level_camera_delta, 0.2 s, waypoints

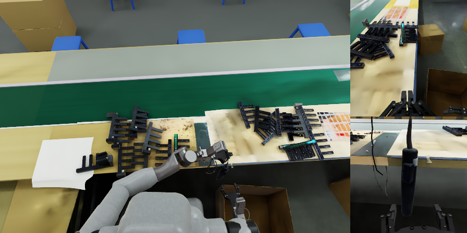R 302 1254 212, -14 26 96, 99 0 14, 69. L 283 1042 341, 92 36 16, 17 0 -99, 2. Camera 1203, -1 87 48, 100 2 0

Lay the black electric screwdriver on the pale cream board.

R490507524499500503501 L500500500500500500498
